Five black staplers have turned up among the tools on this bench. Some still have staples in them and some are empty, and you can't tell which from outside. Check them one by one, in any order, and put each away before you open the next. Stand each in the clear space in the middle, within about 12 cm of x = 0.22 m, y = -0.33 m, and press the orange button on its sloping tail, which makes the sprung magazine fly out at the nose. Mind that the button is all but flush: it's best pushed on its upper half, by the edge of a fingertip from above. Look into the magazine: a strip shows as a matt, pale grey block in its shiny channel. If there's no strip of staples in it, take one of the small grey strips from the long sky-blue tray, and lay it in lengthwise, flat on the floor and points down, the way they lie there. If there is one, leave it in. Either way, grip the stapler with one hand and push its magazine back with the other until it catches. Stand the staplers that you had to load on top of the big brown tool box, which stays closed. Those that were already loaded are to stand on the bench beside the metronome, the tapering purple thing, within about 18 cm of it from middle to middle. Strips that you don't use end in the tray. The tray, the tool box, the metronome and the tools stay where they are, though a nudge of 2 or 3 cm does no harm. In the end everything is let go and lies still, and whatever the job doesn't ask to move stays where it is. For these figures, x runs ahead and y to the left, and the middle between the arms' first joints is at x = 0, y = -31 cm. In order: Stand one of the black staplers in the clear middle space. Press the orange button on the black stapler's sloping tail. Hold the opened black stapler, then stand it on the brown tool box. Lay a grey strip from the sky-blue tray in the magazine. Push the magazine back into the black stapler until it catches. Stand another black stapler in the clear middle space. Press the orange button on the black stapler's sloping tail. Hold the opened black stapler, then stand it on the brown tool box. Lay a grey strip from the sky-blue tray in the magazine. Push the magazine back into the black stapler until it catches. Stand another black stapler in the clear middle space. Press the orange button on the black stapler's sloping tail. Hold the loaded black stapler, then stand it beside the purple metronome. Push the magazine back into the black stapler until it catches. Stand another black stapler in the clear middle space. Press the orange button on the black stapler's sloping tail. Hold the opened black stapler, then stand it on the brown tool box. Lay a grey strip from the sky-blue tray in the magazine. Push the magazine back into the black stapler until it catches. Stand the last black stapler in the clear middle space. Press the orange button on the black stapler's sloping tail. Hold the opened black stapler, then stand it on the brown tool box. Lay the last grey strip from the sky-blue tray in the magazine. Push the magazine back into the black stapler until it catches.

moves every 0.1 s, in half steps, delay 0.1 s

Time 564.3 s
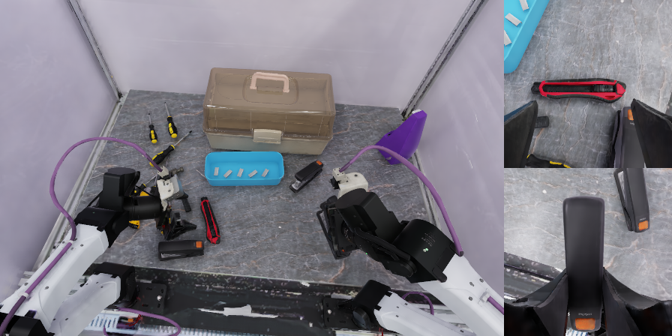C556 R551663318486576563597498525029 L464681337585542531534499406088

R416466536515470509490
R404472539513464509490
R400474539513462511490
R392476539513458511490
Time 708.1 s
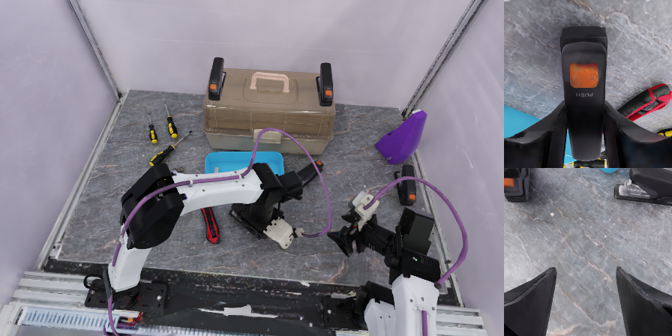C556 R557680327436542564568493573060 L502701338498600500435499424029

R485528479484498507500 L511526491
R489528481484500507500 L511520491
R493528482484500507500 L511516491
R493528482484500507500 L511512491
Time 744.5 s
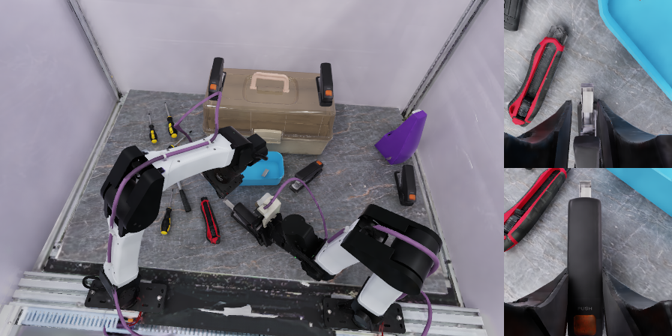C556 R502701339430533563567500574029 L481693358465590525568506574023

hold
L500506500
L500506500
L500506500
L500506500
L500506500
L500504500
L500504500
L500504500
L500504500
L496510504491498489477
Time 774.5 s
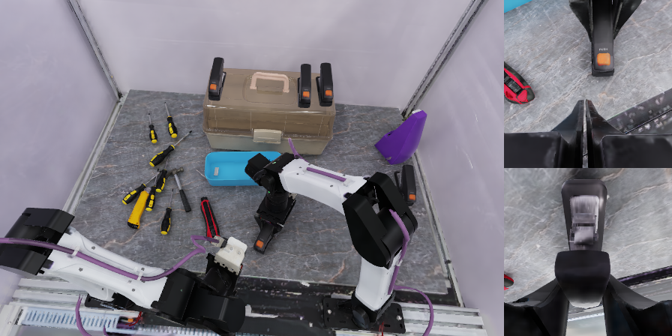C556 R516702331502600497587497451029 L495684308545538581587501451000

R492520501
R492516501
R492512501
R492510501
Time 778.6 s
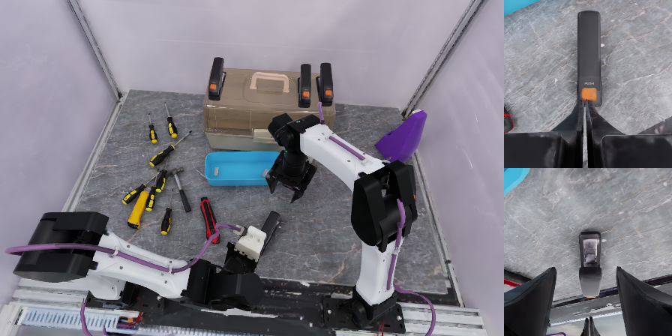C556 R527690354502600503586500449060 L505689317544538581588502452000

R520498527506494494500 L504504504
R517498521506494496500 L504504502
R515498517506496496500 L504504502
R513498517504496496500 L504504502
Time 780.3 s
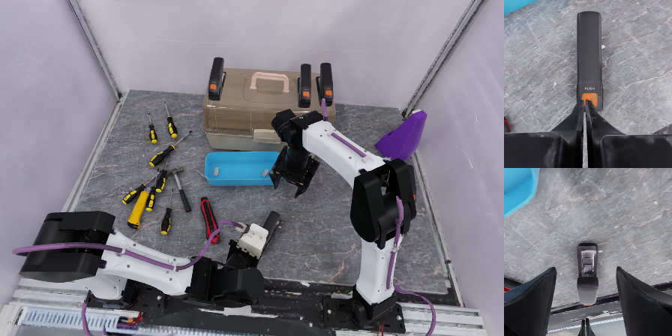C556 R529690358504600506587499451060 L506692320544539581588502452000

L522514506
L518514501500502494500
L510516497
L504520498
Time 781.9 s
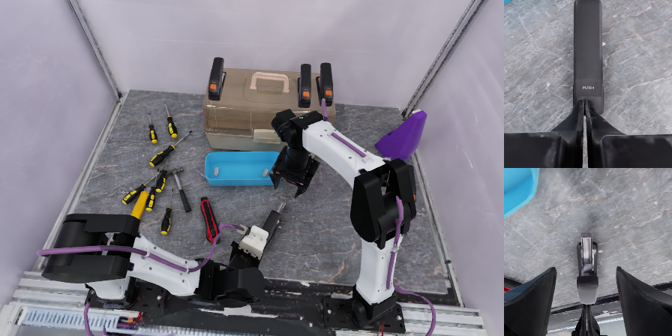C556 R529690358504600506587499451060 L507698320544538581587502451000

L505428488
L518432493499498486500
L518448497501498486500
L518456499501498486500
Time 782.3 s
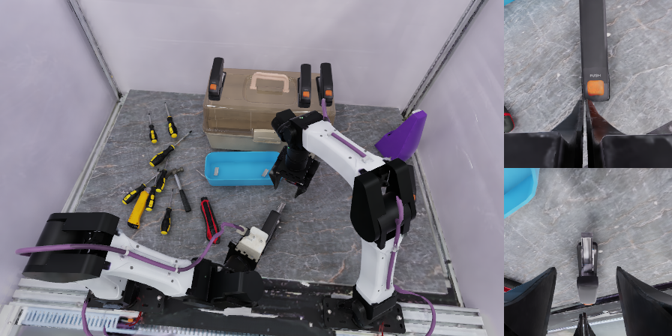C556 R529690358504600506587499451060 L504695318543542580587507450000

L522454499501498484500
L524452498501498482500
L524454498501498482500
L520464499501498486500
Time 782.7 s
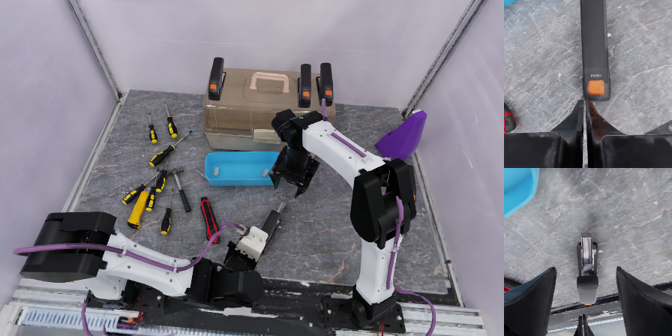C556 R529690358504600506587499451060 L505693318543541580587505450000

L510480501501498492500
L502494504
hold
hold
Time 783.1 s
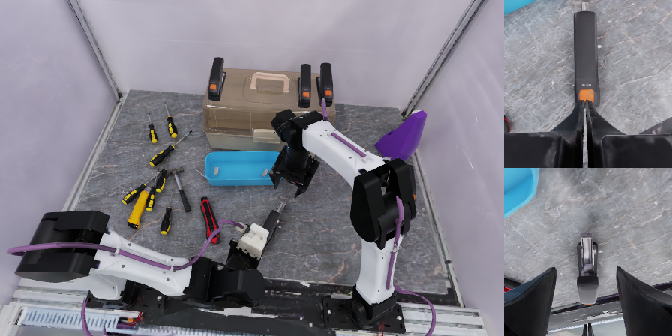C556 R529690358504600506587499451060 L507689317545539580587501451000

hold
hold
R485500521512498493463 L500500502500500500540
R471500542525498486463 L500500502500500500540
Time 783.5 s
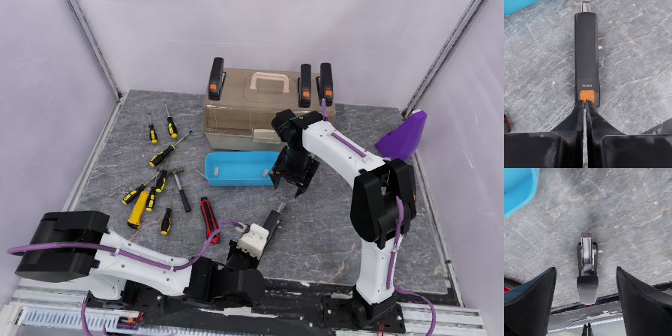C556 R529690358504600506587500451055 L507689318545539581587501451004

R460500563539498477474 L507504512502498500540
R453502575546498473500 L513508521504498498510
R454502587552500470500 L518516533506498500506
R458500595556502470500 L521524543506500502500
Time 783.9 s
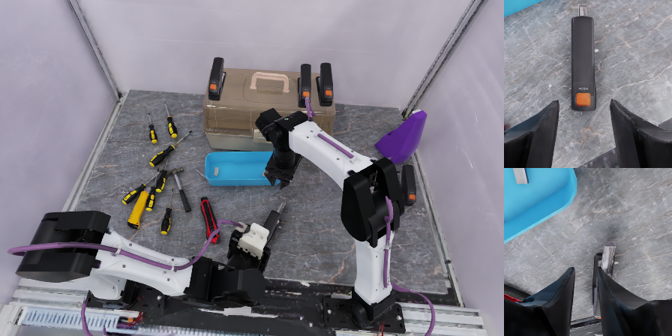C556 R522690364511597520589499454023 L508689318546537581587499451047

R463502601558504468500 L521538549506500502500
R465502599560504470500 L525546546506502502500
R477498580549504477500 L520544531504506504500
R493510567537506483500 L513544521502508504500
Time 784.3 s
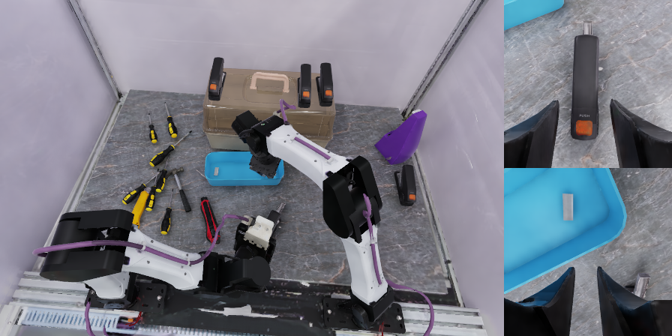C556 R515692375522589541590498456023 L512692326543533584589499455047

R504516558529506488500 L511536515500508502500
R504522556525506490500 L507538514500506504500
R505524546522504493500 L503540512498506506500
R508524536516502493500 L501538510499506508500
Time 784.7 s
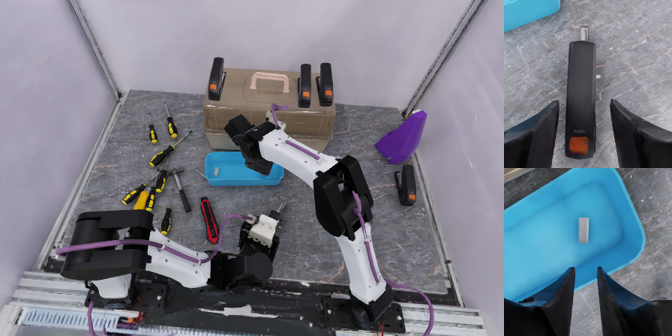C556 R513695381526583549589499455023 L514694328544531585589499454047

R512522527514502493500 L499534508498508506500
R515526521509502491500 L499536508498506506500
R521530517505502490500 L496536506499506508500
R523532516505502490500 L494538506499506508500
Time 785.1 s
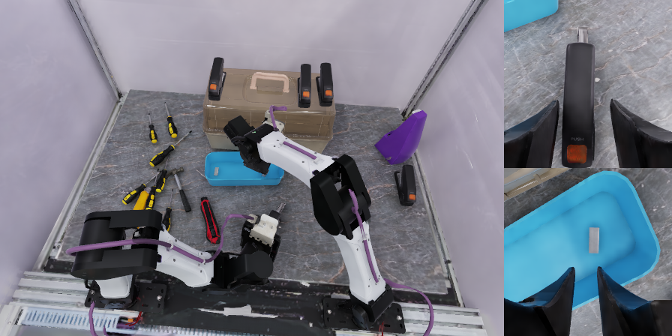C556 R512697384526581553589502454023 L515696329544529585589498454047

R525532514503500490500 L494536506499506510500
R525528514505500490500 L494534506499506508500
R521522513505500490500 L492534505497506510500
R519518511503500490500 L492530503497506510500
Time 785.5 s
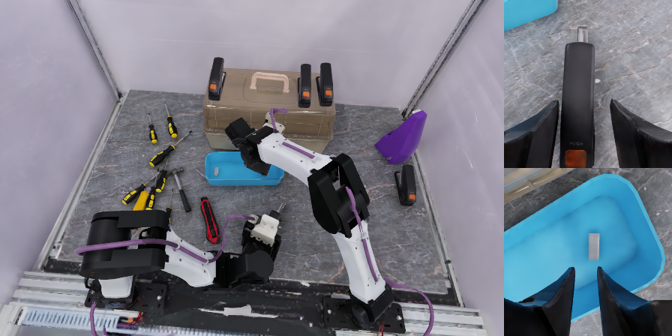C556 R512700385526581553589502454023 L516697330544529585589498454047

R519514509503500490500 L490530501497506510500
R520512507503500490500 L490528501497506510500
R519508507503500490500 L490528501497506510500
R519506507505500490500 L490526501497506508500
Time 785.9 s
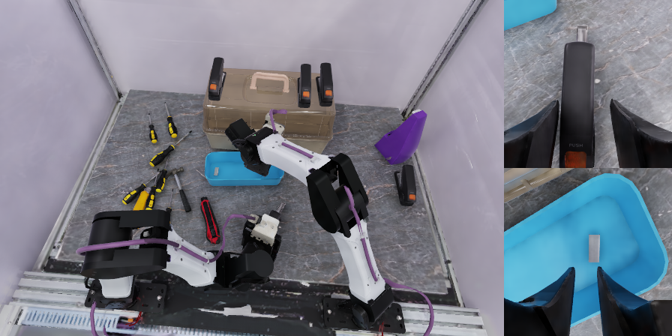C556 R513701385526581553589501454023 L516698331545529585589498454047

R519506507503500492500 L492520499498504506500
R514506503502500494500 L498510498
R508502503
hold
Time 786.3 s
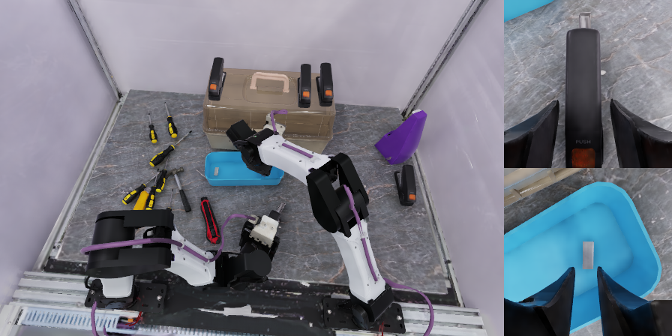C556 R515702386529579554589499454023 L515701331545532583588501452047

hold
hold
R498502496
hold
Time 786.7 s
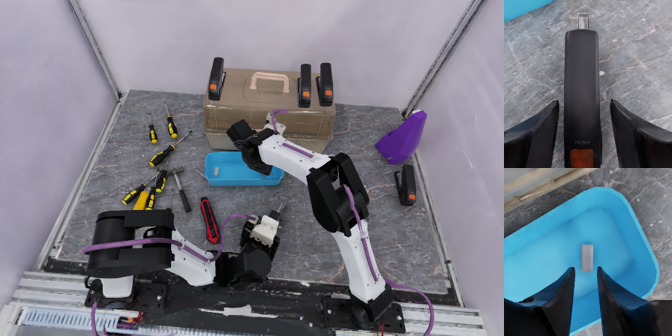C556 R515702387530579554589499454023 L515701331545532583588501452047

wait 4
R502512504500502500500 L500498500500500500460
R505520508 L500498500500500500460
R505522510 L500498500500500500465
R507524510502504500500 L500498498500500500472
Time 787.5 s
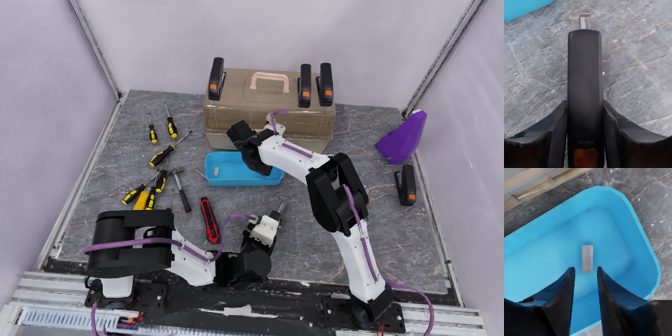C556 R515703387530579554589498454023 L515701331545532583588501452029

R507520512 L500500498500500500472
R507518514 L500500500500500500472
R507514516
R507516514
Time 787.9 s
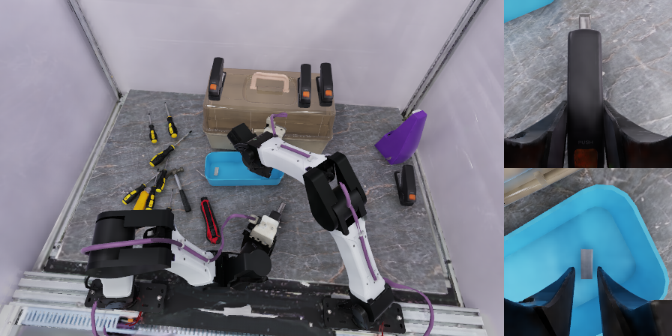C556 R516706387530579554588498453023 L515701331545532583588501452029

R509516513
R507516512
R507512510
R505506510
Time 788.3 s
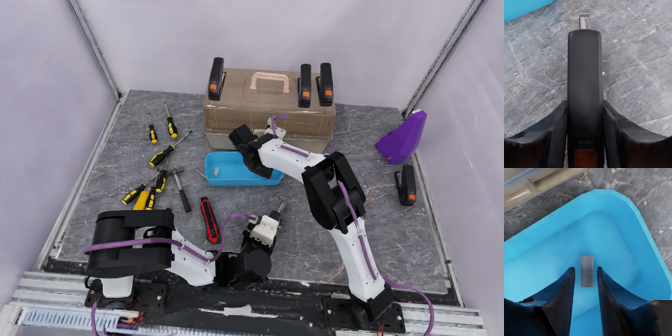C556 R516708388530579554588499452023 L515701331545532583588501452029

R505502508
R505500508
R504500506
R504500506
R504500506
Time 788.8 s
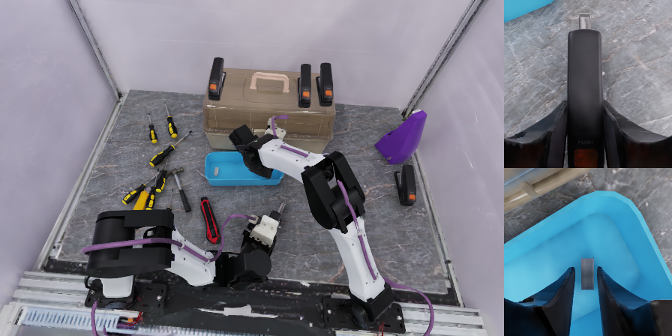C556 R516709389530579554588499452023 L515701331545532583588501452029

R502500504
hold
hold
hold
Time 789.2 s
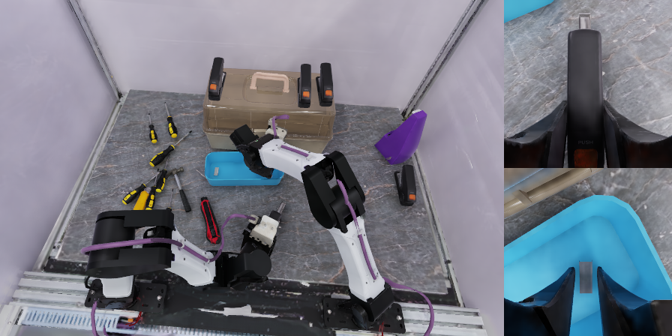C556 R517709389531578554588498452023 L515701331545532583588501452029

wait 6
R498498502500500500477
R498498502500500500477
R498498502500500500486
R498496502500500500490
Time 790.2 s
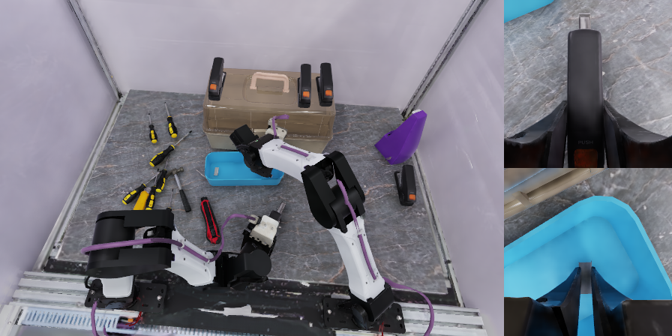C556 R517709389531578554588498452011 L515701331545532583588501452029

R498496500500500500490
R500498500500500500490
R497486492
R497472488
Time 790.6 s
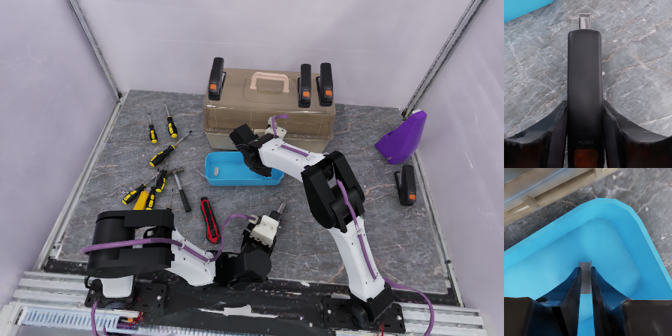C556 R517709390531578554588499452011 L515701331545532583588501452029

R495460484
R493448482
R493452484
R491456487
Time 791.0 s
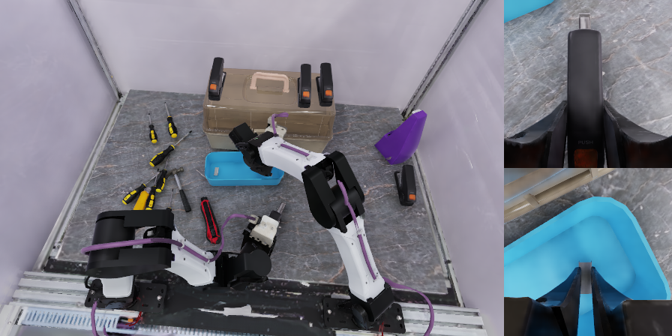C556 R517707389532579553588496452011 L515701331545532583588501452029

R495462490504502504490
R496462494506502506490
R494460496507504508490
R494460496507504508490
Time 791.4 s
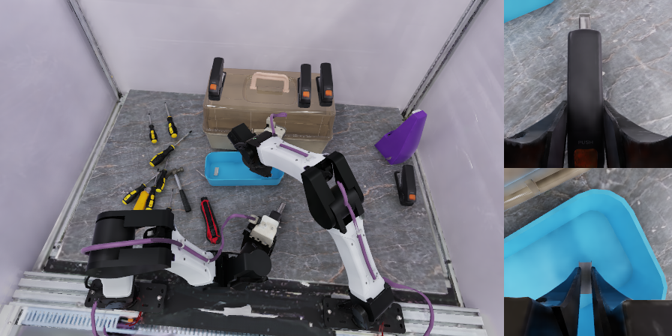C556 R517707388533579552588495453011 L515701331545532583588501452029

R494464496506502506490
R496476496504502504490
R498494496
R502508496
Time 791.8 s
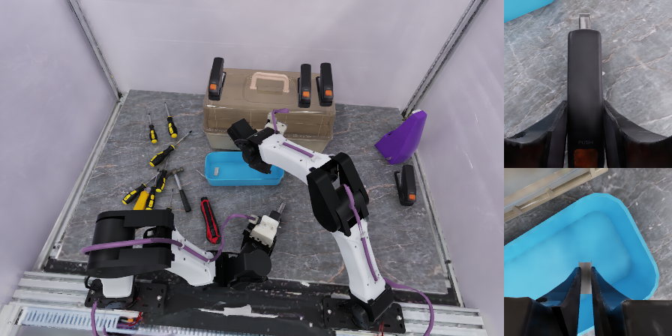C556 R516701388531578555588500452011 L515701331545532583588501452029

R504514496
R504512498
R502512500
R502512500
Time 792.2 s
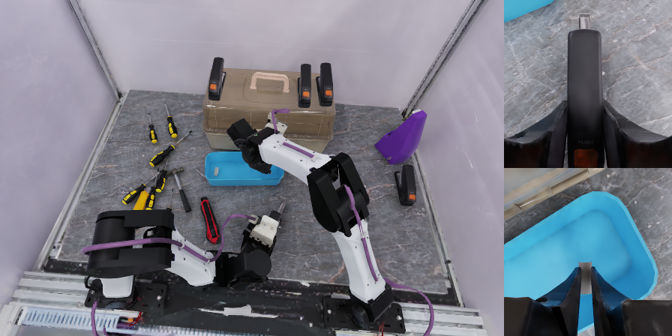C556 R516701387531578555587500451011 L515701331545532583588501452029

R502512500
R502512500
R502512500
R502510500
R497488492
R493464486
R495432462498500500490
R496404444498500504490
R515414425496500506490
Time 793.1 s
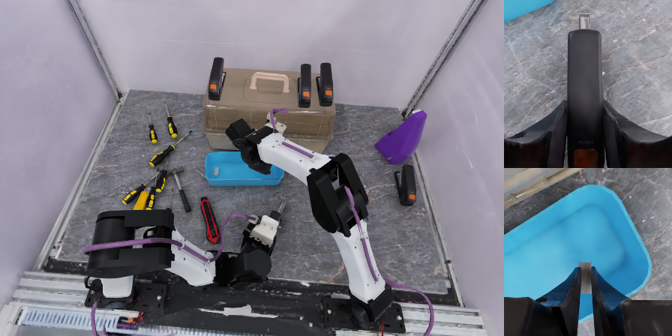C556 R516699384533579552587496452011 L515701331545532583588501452029

R530424416497502510490
R544452411493502511490
R544480411489502513490
R540494409487502513490
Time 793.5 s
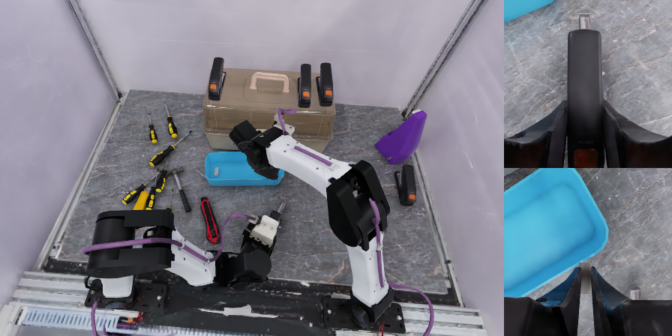C556 R521690373533580551587496451011 L515701331545532583588501452029

R534498413489502515490
R516488443495500516490
R503496456497500518490
R494508464499500518490
